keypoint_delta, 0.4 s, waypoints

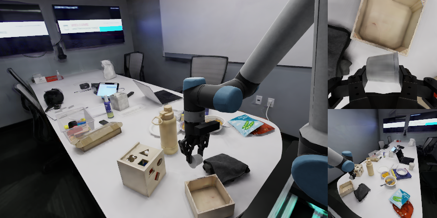R 80 447 502, -3 99 -15, -86 -10 -51, 44. Camera 589, -4 42 91, 100 9 0

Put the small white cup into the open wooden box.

R523503394480496540531508530
